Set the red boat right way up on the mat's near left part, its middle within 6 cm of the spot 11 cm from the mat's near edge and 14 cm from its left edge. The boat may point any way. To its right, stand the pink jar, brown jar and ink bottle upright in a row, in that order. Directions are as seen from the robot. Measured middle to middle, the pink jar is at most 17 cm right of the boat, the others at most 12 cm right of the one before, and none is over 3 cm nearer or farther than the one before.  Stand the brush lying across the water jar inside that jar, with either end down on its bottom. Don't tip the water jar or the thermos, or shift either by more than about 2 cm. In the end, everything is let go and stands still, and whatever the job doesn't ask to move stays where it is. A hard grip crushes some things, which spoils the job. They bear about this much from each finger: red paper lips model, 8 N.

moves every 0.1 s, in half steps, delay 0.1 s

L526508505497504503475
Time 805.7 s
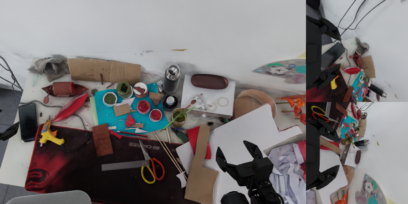C575 R569743281480558579597504522093e518734187 L353774316544557569584500446093e368732198

L550514508493508506475
L570514513491512507480e477492500
L573516515491512507492e467490503
L575520511490516509500
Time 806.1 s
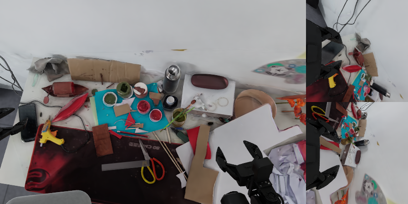C575 R569743281480558579597504522093e518734187 L362777318545563564582500442069e367732199

L553514507493512506500
L551508511493510506500
L560514512490512509500e478494526
L577514516490516509500e474494535
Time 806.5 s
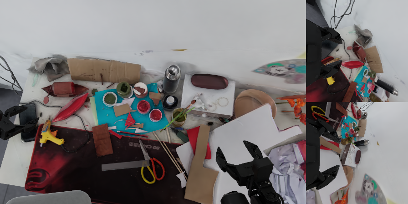C575 R569743281480558579597504522093e518734187 L374781319546569556577500436068e364731202

L552510509493510508500
L553510511496508505500
L562514512496508505500
L570516513496508505500
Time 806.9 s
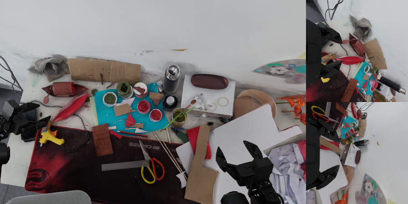C575 R569743281480558579597504522093e518734187 L385783322546574549572500431068e362731207

L550512510497506503500
L542510507497504501500
L538510508497504503500
L538508506e496498522
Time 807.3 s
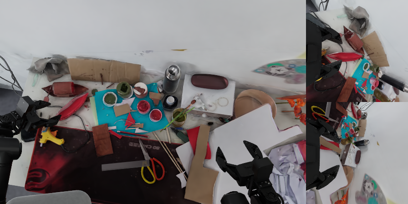C575 R569743281480558579597504522093e518734187 L395786323546577545570500428068e364732212

L530506505497504501500e495498519
L522508504
L519504505499502502500
L516504502
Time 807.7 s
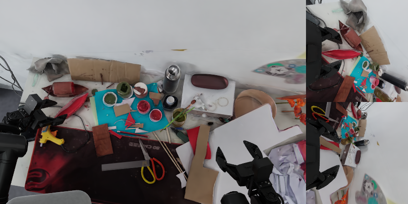C575 R569743281480558579597504522093e518734187 L400787325546578543568500427068e364732215

L516504502499502502500
L514504503
L514504503
L512504502497500501500
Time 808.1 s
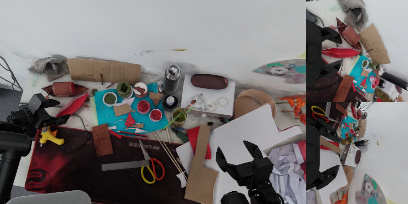C575 R569743281480558579597504522093e518734187 L403788325546578542567500426068e365732217

L508502501e494496511
L504500501e492496505
hold
hold
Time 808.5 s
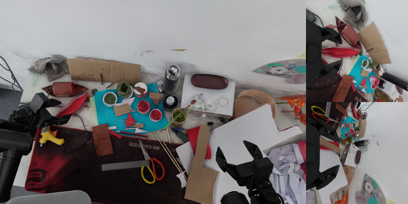C575 R569743281480558579597504522093e518734187 L404789325546579541567500426068e364732218

hold
L503502503
L505506504
L512526509500498500500
L519546511500496500500
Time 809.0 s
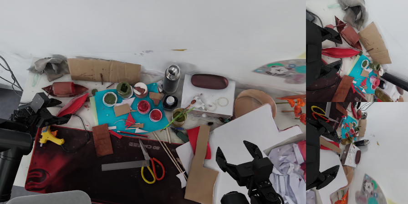C575 R569743281480558579597504522093e518734187 L405790326545579542567500426068e365732218

L519542507501498498495
L512528502499500497495
L504516501498500499495
L503510503500500500495
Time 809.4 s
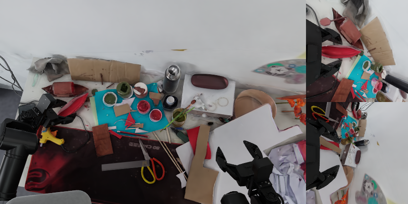C575 R569743281480558579597504522093e518734187 L407797327545579542568500427064e368733219

L504504501500500500495e490496503
L502502501500500500495e489496502
L497500501501500503495
L502498501500500500495
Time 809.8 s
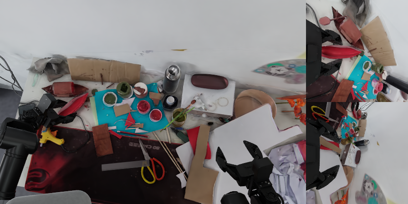C575 R569743281480558579597504522093e518734187 L408798328545579542568500427059e367733220

L502498501500500500495
L502500501500500500495
L500500500500500500495
hold
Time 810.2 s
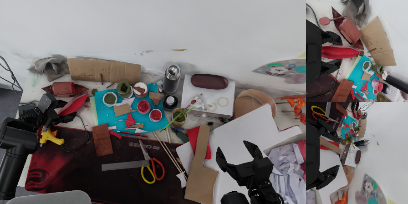C575 R569743281480558579597504522093e518734187 L408798328545579542568500427053e367733220

hold
hold
L503492499
L504484500
L511470498
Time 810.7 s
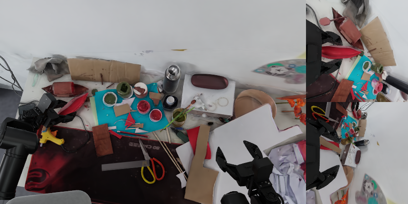C575 R569743281480558579597504522093e518734187 L408797328545579542569500427053e367733220

L513460499
L517442500
L520432499
L515454501
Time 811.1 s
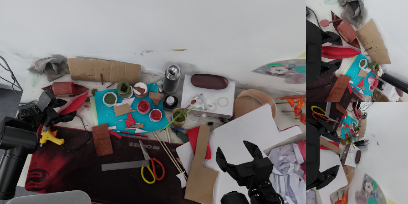C575 R569743281480558579597504522093e518734187 L410788327544579542569499428053e367733221

L507484503
hold
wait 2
L493500472
L488502442500504500500
